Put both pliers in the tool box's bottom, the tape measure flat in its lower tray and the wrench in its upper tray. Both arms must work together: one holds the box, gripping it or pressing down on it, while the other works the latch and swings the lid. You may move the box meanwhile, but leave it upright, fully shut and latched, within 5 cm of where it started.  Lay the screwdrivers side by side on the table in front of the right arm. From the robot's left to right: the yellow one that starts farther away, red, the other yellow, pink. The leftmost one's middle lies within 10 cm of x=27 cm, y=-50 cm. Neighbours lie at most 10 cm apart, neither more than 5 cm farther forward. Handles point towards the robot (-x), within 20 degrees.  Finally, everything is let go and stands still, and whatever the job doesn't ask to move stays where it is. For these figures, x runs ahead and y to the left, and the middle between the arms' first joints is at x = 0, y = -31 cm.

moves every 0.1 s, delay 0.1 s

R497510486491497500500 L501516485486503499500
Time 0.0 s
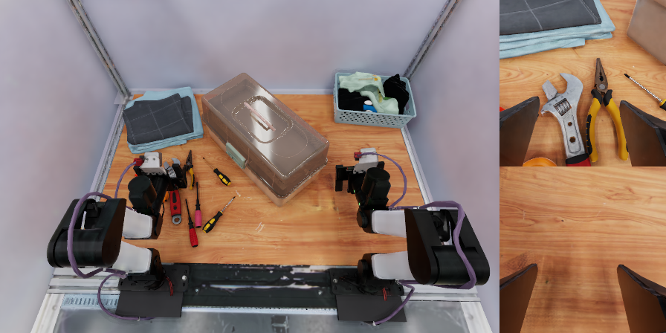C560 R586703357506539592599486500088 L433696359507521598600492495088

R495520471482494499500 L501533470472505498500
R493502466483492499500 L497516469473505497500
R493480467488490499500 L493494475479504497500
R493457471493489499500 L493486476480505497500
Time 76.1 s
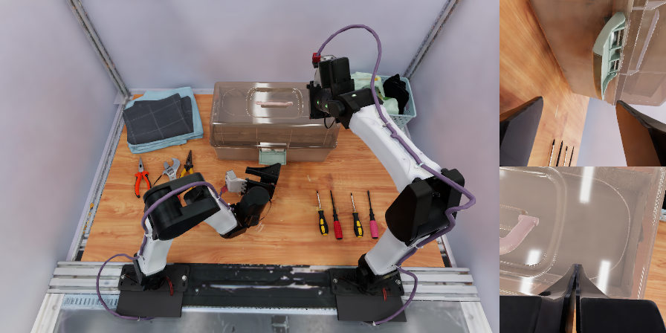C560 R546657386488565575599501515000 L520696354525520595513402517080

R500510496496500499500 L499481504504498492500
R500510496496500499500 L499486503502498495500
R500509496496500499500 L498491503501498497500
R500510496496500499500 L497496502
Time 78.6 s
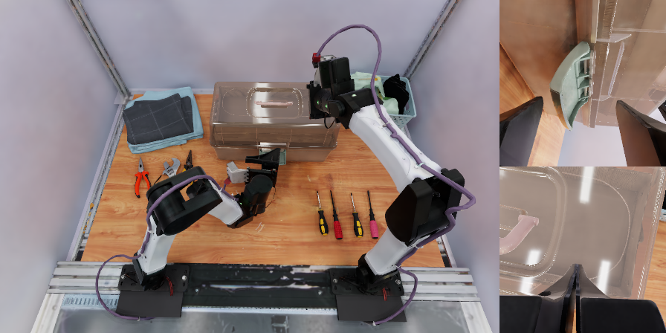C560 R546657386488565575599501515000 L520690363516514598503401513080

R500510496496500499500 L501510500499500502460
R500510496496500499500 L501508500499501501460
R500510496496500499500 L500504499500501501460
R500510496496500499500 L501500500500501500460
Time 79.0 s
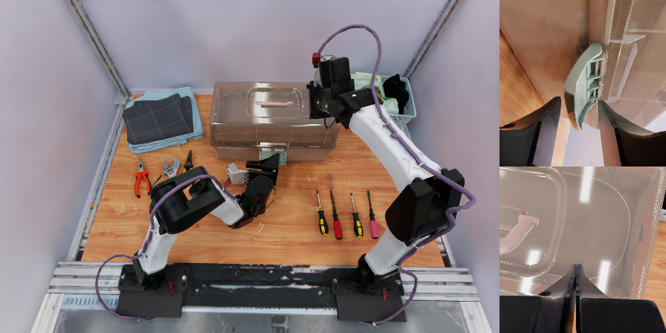C560 R546657386488565575599501515000 L520693364516515598505401514038

R500510496496500499500 L501498500501501499462
R500510496496500499500 L501498500501501499479
R500510496496500499500 L500501499500501502492
R500510496496500499500 L500501499500501503492
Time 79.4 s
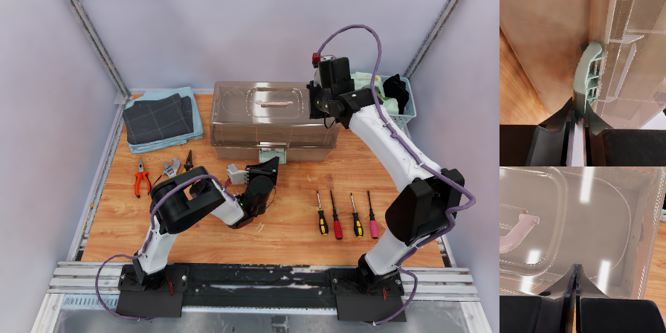C560 R546657386488565575599502515000 L520692364515514598502401514008

R500509496496500499500 L500501499500501503492
R502508490493500498500 L499501496500500502492
R505507484490500497500 L497501493500498502492
R505491488493500498500 L498501486500497502492
R505475492496501499500 L497501479500497502492
R504456501507504501500 L497502471500496502492
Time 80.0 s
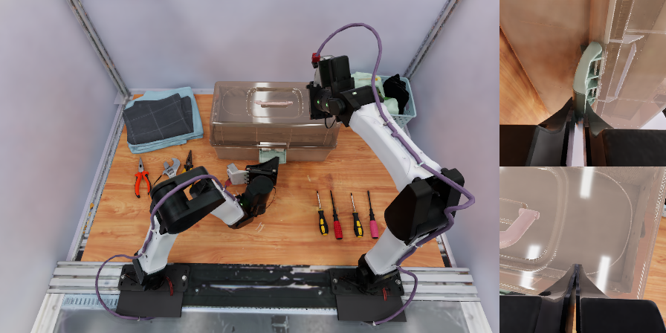C560 R546657383488570570599501516000 L520692363515514598502401514008

R503437511519506503500 L498502464500496502492
R501439495528507505500 L500502460500497503492
R500442476534508505500 L501501458499499503492
R499444458539509506500 L503501459499501503492
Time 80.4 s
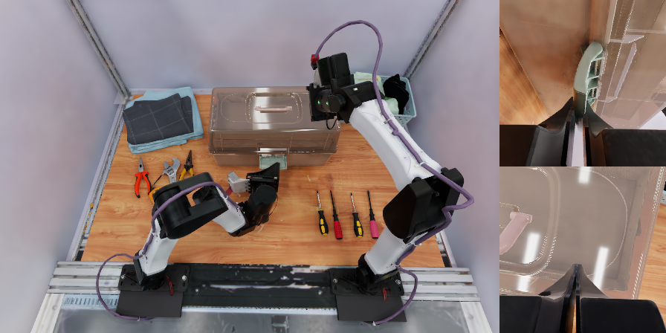C560 R546657377489570571599499516000 L520692356510513599501401513008

R499445454540510507500 L505501459499502503492
R498444463542511510500 L507500464499503503492
R497442468544512512500 L507500468499504503492
R493438474546510516500 L506500476498504503492
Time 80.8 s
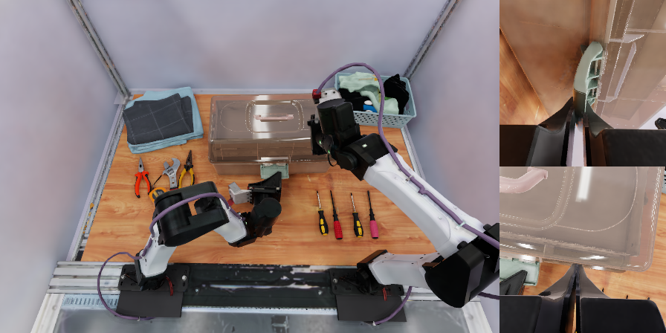C560 R545660355489557582598494518000 L521692348509512599501401512008

R489432477548509520500 L504499481498505503492
R489437487546508523500 L504499484498505503492
R489445493543508524500 L504499485499505503492
R494456504539508523500 L504499485499505503492
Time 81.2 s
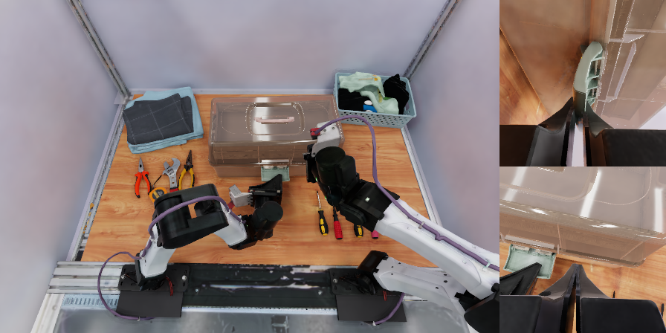C560 R539661344482532593598494521000 L521692347509513599501401512008

R496463509536508523500 L504499485499505503492
R500470514531509521500 L504500486499504503492
R500475515527508518500 L505499491499503503492
R500475513522507515500 L504500495500502503492
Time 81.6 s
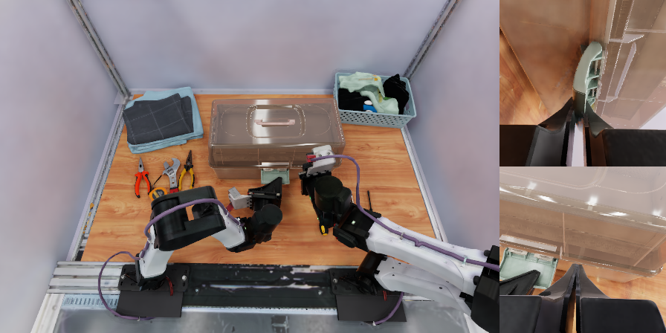C560 R538672344482520596598492520000 L522692344511514598502401513008

R500475512519506514500 L503500499
R500461511518506515500 L502499500
R499451510518506517500 L502499500
R500445510517506517500 L502500500
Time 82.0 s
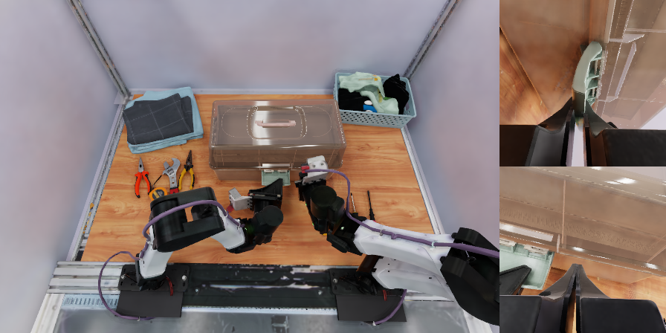C560 R538680344482518597597489520000 L522692344512514598503401514009

R500446509516506517500 L502499500
R501450508515506516500 L502500500
R501450508515506516500 L502499500
R501452507514506515500 L502499500
